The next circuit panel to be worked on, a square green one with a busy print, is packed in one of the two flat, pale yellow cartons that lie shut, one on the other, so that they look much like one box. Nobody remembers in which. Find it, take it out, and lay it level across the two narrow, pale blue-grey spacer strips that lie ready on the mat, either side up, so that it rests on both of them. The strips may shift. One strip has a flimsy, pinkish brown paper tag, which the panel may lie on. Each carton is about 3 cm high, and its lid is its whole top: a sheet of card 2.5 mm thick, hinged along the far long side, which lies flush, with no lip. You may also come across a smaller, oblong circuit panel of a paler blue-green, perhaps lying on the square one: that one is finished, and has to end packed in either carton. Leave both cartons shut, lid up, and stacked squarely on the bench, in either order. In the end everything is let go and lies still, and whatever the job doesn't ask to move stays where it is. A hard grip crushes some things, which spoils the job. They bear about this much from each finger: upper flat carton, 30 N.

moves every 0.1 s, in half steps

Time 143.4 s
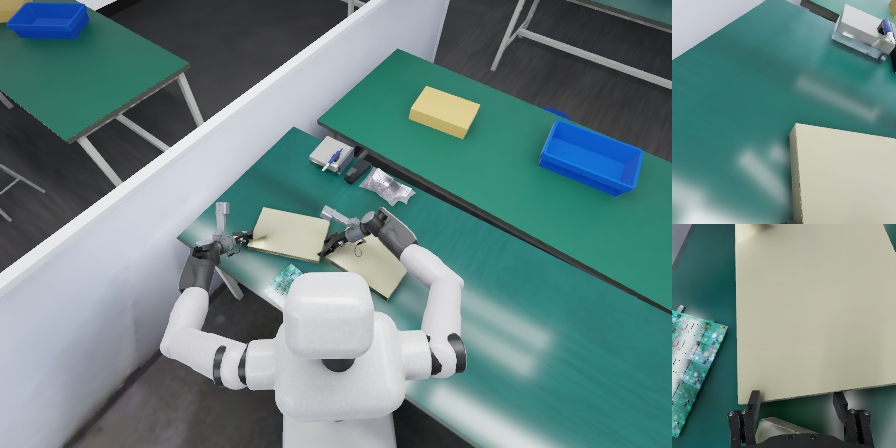C558 R491805415432574502534528590070e582738350 L419807436534565568594472480000e400742312

R488502503 L512500497
R492498501 L512498497
R492494501 L512494497
R494482499 L512484497
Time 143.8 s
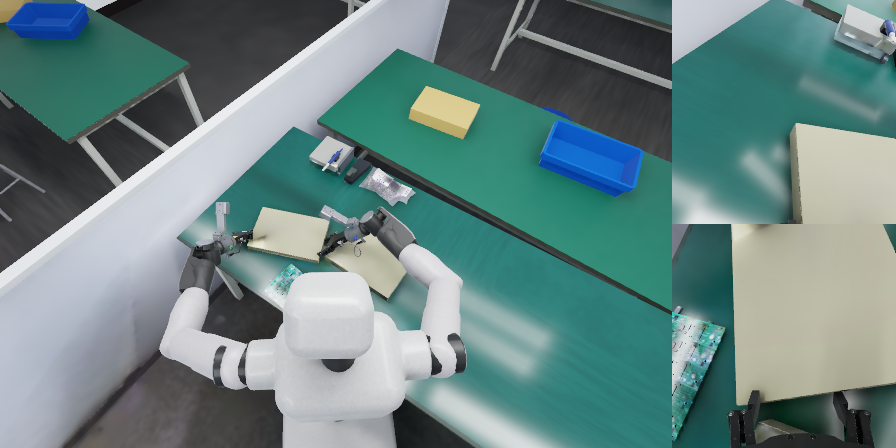C558 R491805416433574502534528590071e582737351 L419807435533565568594473480000e400742312

R492472499 L512476497
R492462501 L510470499
R490460501 L510470499
R490460501 L510468499
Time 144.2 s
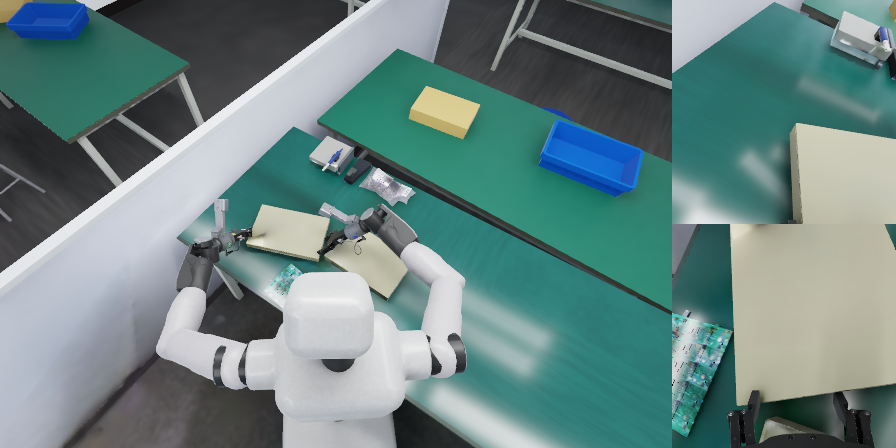C558 R491800415434575502534528590071e583736351 L419801435533565568594473480000e399741311

R492460501 L510468499
R492466501 L510476499
R492478501 L510488499
R492488501 L510496499
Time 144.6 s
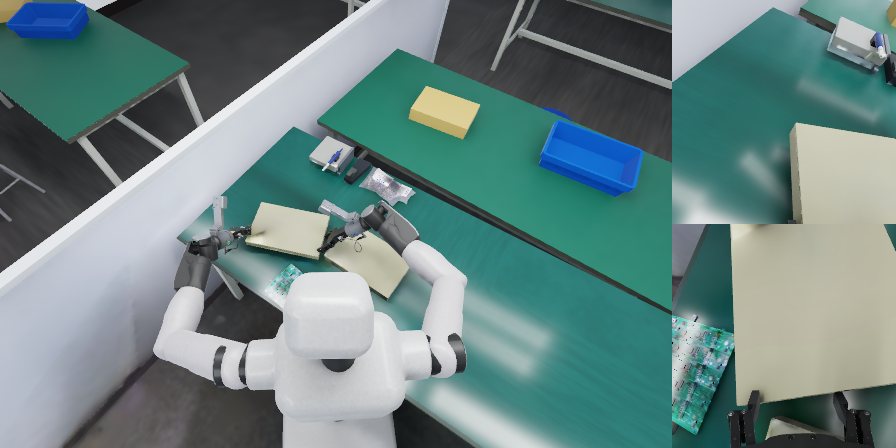C558 R491797416433575502534528590071e584735351 L419798435533565568594473480000e398740310

R492490501 L510498499
R492490501 L510498499
R492492499 L510498499
R490492499 L510498499
R490492499 L508498499
R490492499 L508498497
R490492499 L508500497
R490492499 L508500499
R490492499 L508500499
R490492499 L508500499
R490492499 L508500499
R490492499 L508500499
R490492499 L508500499
R492482499 L508492499
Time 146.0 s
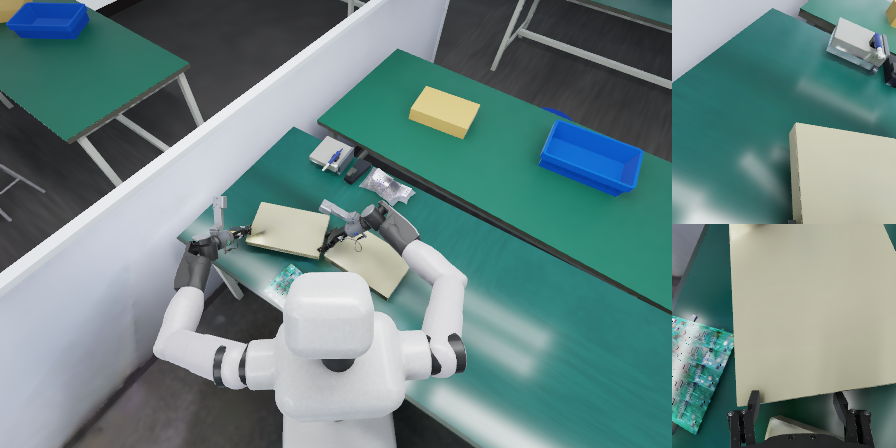C558 R492796416434575502535528590071e585735351 L419797435533565568594472480000e398740310

R492474499 L508482499
R501476494502500502500 L518486498502504498500
R511484487502502502500 L528494497
R514494482 L534500494500506500500
